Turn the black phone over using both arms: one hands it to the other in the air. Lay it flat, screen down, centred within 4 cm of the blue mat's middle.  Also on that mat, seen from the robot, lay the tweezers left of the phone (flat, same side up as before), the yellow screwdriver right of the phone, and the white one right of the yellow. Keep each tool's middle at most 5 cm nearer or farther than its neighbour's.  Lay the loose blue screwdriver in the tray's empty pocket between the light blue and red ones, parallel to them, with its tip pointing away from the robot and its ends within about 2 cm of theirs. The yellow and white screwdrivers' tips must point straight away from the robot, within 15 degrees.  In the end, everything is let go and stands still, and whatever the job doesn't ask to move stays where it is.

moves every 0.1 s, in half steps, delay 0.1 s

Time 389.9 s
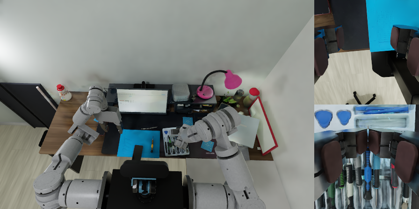C556 R534826393497595532600502503018e541650319 L419782384500600500599500484093e375737364

L500500500500500500505
hold
hold
hold
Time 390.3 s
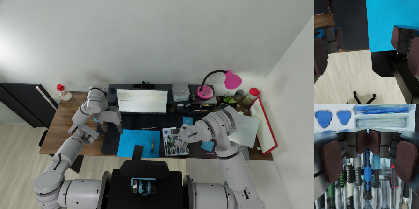C556 R534826393497595532600502503018e541650319 L419782384500600500599500484096e375737364

hold
hold
hold
hold
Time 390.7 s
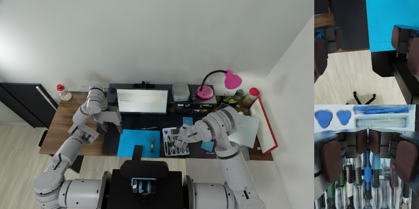C556 R534826393497595532600502503018e541650319 L419782384500600500599500484094e375737364

L500500500500500500505
hold
hold
L500500500500500500507
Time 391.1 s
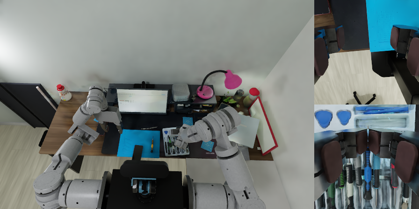C556 R534826393497595532600502503018e541650319 L419782384500600500599500484095e375737364

hold
hold
L500500500500500500506
hold
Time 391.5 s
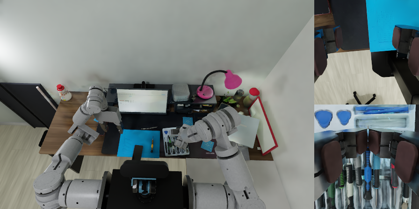C556 R534826393497595532600502503018e541650319 L419782384500600500599500484096e375737364

hold
L500500500500500500505
hold
hold
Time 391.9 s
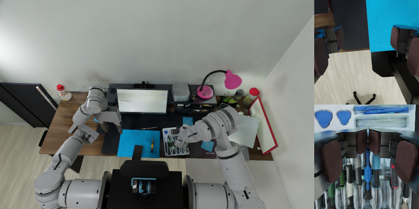C556 R534826393497595532600502503018e541650319 L419782384500600500599500484093e375737364

R500500503
R500500506
hold
R499500504
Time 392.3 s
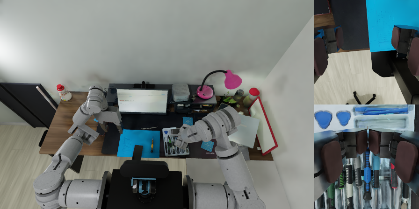C556 R534826393497595532600502503018e541650319 L419782384500600500599500484096e375737364

R500498506
R500500506 L500500500500500500505
R500500506
R500500506
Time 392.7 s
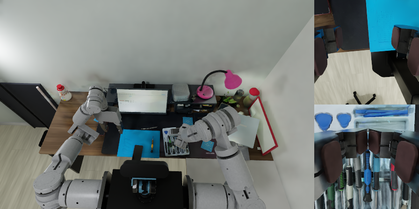C556 R534826394497595533600502503018e541650319 L419782384500600500599500484094e375737364

R499500504 L500500500500500500505
R499500504
hold
R500502503 L500500500500500500507
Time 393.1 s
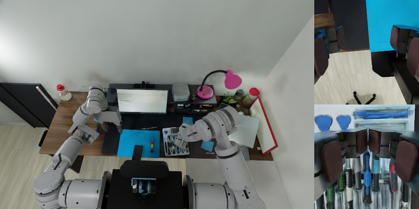C556 R534826395497594533600502503018e541650320 L419782384500600500599500484094e375737364

hold
R500502500
R500502500 L500500500500500500506
hold
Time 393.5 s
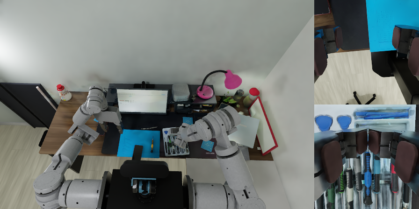C556 R534826395497595533600502503018e541651320 L419782384500600500599500484096e375737364

hold
hold
hold
hold
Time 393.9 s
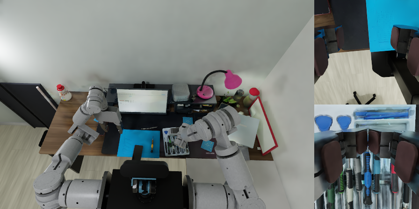C556 R534826395497595533600502503018e541651320 L419782384500600500599500484094e375737364

hold
hold
hold
hold
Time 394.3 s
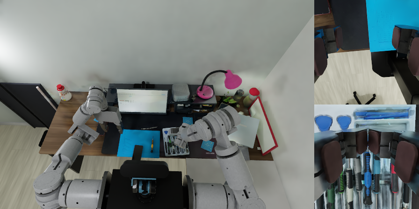C556 R534826395497595533600502503018e541651320 L419782384500600500599500484097e375737364

hold
L500500500500500500505
hold
hold
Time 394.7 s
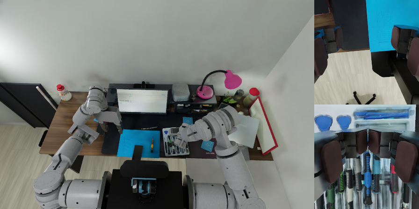C556 R534826395497595533600502503018e541651320 L419782384500600500599500484094e375737364

L500500500500500500506
hold
hold
L500500500500500500507
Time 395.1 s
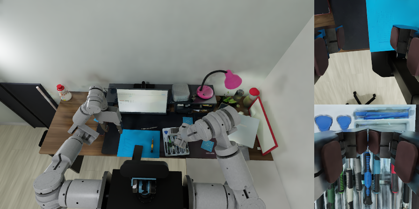C556 R534826395497595533600502503018e541651320 L419782384500600500599500484094e375737364

hold
hold
L500500500500500500505
hold
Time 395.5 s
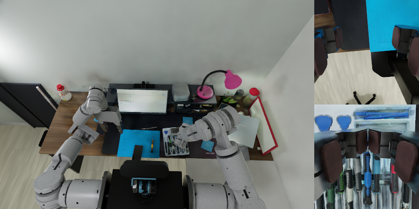C556 R534826395497595533600502503018e541651320 L419782384500600500599500484095e375737364

hold
hold
hold
hold
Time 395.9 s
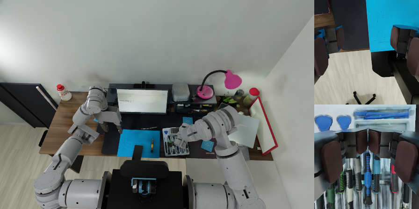C556 R534826395497595533600502503018e541651320 L419782384500600500599500484092e375737364

hold
hold
L500500500500500500505
hold
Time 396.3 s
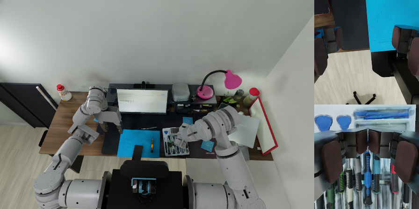C556 R534826395497595533600502503018e541651320 L419782384500600500599500484097e375737364

hold
L500500500500500500505
hold
hold
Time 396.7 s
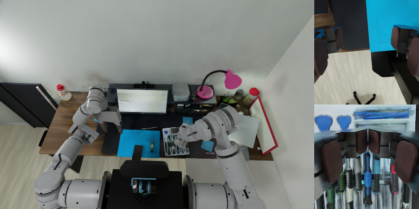C556 R534826395497595533600502503018e541651320 L419782384500600500599500484093e375737364

L500500500500500500507
hold
hold
L500500500500500500506
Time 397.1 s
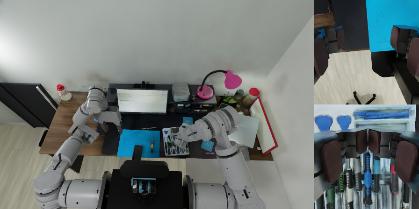C556 R534826395497595533600502503018e541651320 L419782384500600500599500484095e375737364

hold
hold
L500500500500500500506
hold
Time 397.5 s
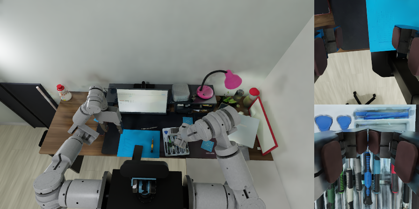C556 R534826395497595533600502503018e541651320 L419782384500600500599500484095e375737364

hold
hold
hold
hold
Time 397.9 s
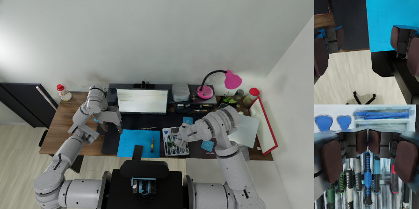C556 R534826395497595533600502503018e541651320 L419782384500600500599500484094e375737364

hold
hold
hold
hold
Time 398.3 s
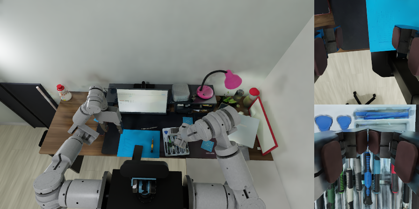C556 R534826395497595533600502503018e541651320 L419782384500600500599500484097e375737364

hold
L500500500500500500505
R500498500
R500490500
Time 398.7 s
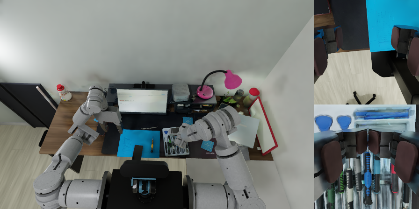C556 R534826395497595533600502503018e541650320 L419782384500600500599500484093e375737364

R500486500 L500500500500500500507
R504476501
R506466500
R513476502504500501540 L500500500500500500506
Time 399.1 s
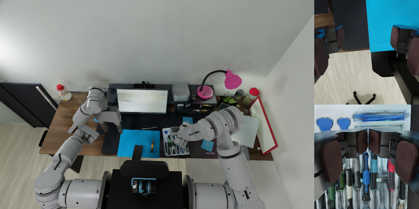C556 R535823395498595532600502503018e543648319 L419782384500600500599500484095e375737364

R518492502506500500540
R523500500504498499540
R518500499503498500540 L500500500500500500506
R516500499503500500525
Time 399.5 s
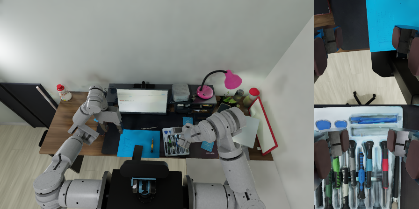C556 R538821395496594535600503504085e543646316 L419782384500600500599500484095e375737364

R513500502503500500507
R513500499503500500500
R513500499
R511500500503498500500
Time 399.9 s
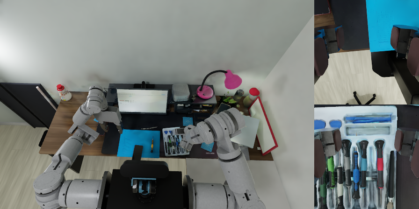C556 R540821395496593537600503503101e541647315 L419782384500600500599500484094e375737364

R511502500
R513502499501500499500
R508500500
R506500500503500500500
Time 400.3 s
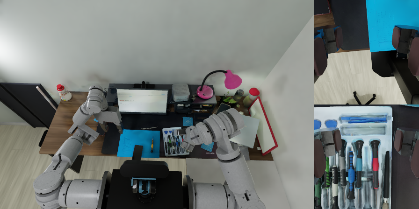C556 R542821395496592538600503504101e540647315 L419782384500600500599500484097e375737364

R506502500
R506502500 L500500500500500500505
R503500500
R503500500503500500500
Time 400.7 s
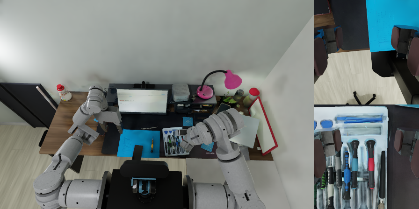C556 R544821395496592539600502504101e540647315 L419782384500600500599500484093e375737364

R506500500 L500500500500500500507
R506502500
R503502500
R504500499 L500500500500500500506
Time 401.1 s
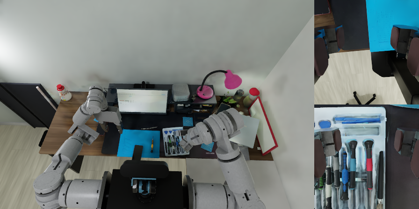C556 R545821395496591540600502504101e540647315 L419782384500600500599500484095e375737364

R506500500503498500500
R504500501
R504500499 L500500500500500500506
R504500499
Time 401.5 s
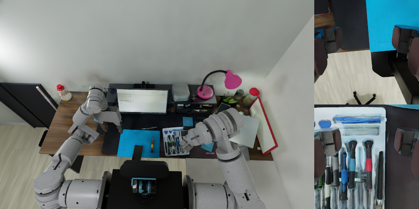C556 R546821395495591541600503505101e540648315 L419782384500600500599500484095e375737364

R503500500
R501500501
hold
hold
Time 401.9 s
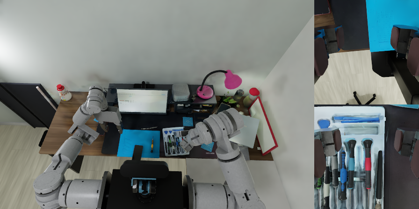C556 R546821395496591541600503505101e540648315 L419782384500600500599500484095e375737364

hold
hold
hold
hold
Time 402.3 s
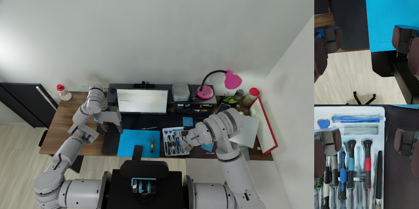C556 R546821395496591541600503505101e540648315 L419782384500600500599500484097e375737364

hold
L500500500500500500505
hold
hold
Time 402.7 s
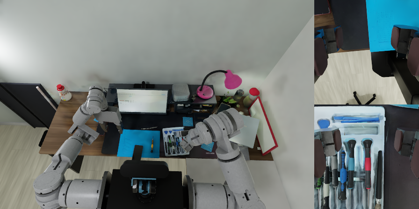C556 R546821395496591541600503505101e540648315 L419782384500600500599500484093e375737364

L500500500500500500507
hold
hold
L500500500500500500506
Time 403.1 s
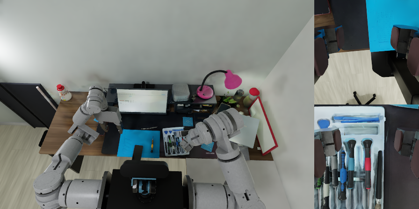C556 R546821395496591541600503505101e540648315 L419782384500600500599500484095e375737364

hold
hold
hold
hold
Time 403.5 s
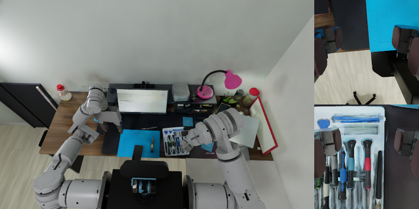C556 R546821395496591541600503505101e540648315 L419782384500600500599500484095e375737364

hold
hold
hold
hold
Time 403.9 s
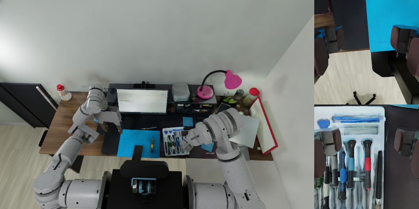C556 R546821395496591541600503505101e540648315 L419782384500600500599500484095e375737364

hold
hold
L500500500500500500505
hold
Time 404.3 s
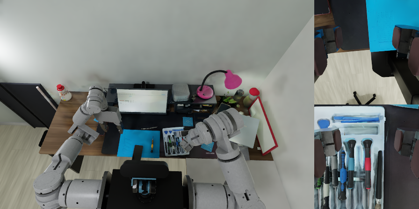C556 R546821395496591541600503505101e540648315 L419782384500600500599500484097e375737364

hold
L500500500500500500506
hold
hold
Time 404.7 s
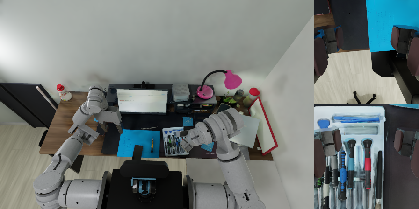C556 R546821395496591541600503505101e540648315 L419782384500600500599500484093e375737364

L500500500500500500507
hold
hold
L500500500500500500506
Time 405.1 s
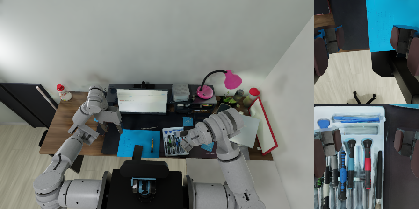C556 R546821395496591541600503505101e540648315 L419782384500600500599500484095e375737364

hold
hold
hold
hold
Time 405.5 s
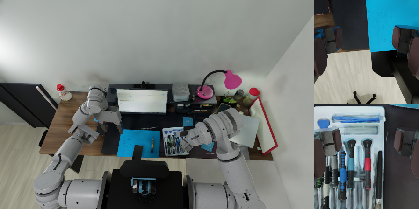C556 R546821395496591541600503505101e540648315 L419782384500600500599500484095e375737364

hold
hold
hold
hold
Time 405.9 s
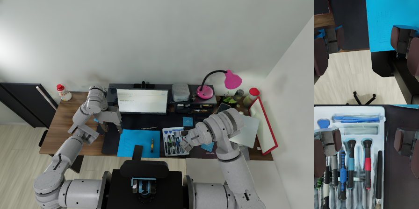C556 R546821395496591541600503505101e540648315 L419782384500600500599500484095e375737364

hold
hold
L500500500500500500505
hold
